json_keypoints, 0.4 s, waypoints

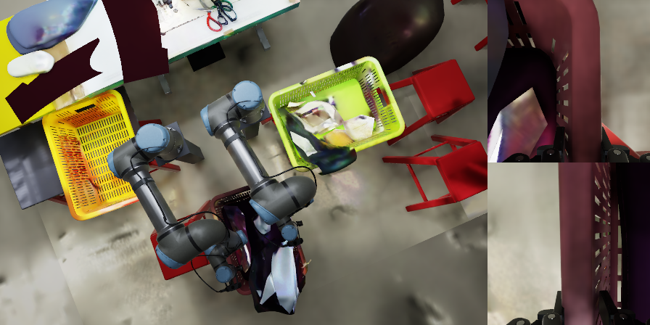R -639 -182 372, -9 -11 -99, 11 99 -12, 33. L -742 227 372, -26 2 -97, 10 100 0, 30. Camera -306 -86 2086, 6 0 -100, -41 -91 -3
{"right": {"points": [-628.0, -168.9, 490.5, -642.2, -208.9, 375.1, -636.4, -156.1, 368.5]}, "left": {"points": [-711.2, 223.7, 487.6, -739.5, 251.5, 371.6, -744.5, 201.6, 371.7]}}

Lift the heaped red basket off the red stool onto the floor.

{"right": {"points": [-643.7, -184.6, 345.4, -656.2, -208.1, 228.0, -654.0, -188.3, 225.5]}, "left": {"points": [-729.1, 209.8, 341.9, -758.3, 223.1, 225.8, -760.4, 203.1, 225.8]}}
